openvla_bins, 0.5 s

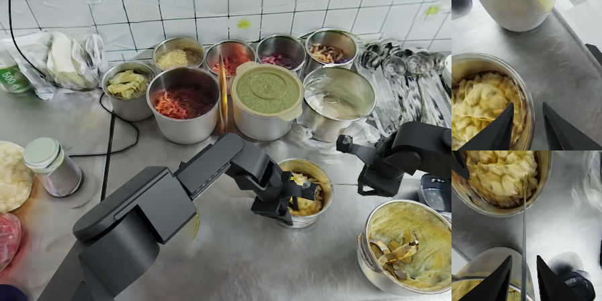R 299 75 730, -12 50 86, 50 -72 48, 31. L 145 142 760, 56 65 51, -41 76 -51, 37. Camera 790, 0 -56 -83

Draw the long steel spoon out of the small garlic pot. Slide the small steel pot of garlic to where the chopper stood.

127 128 128 128 128 128 0 129 128 127 128 128 128 0
